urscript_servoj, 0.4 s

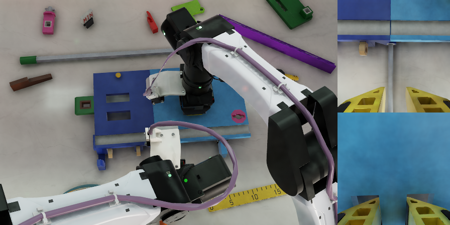R joints 29 131 110 -68 0 -65, 391 -91 39, 0 1 -100, 100 7 0, 21. L joints -67 109 78 -47 -30 -69, 231 -23 73, 53 4 -85, 8 -100 0, 20. Camera 3 2 859, 40 -5 -91, -3 -100 4
servoj([0.5114, 2.2895, 1.9177, -1.1903, -0.0024, -1.1331]) # right
rq_move(198) # right
servoj([-1.1660, 1.9085, 1.3601, -0.8192, -0.5277, -1.2000]) # left
rq_move(201) # left

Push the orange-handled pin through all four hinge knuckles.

servoj([0.5198, 2.2812, 1.9034, -1.1844, -0.0196, -1.1194]) # right
rq_move(255) # right
servoj([-1.1195, 1.9292, 1.3336, -0.7732, -0.4555, -1.1452]) # left
rq_move(199) # left
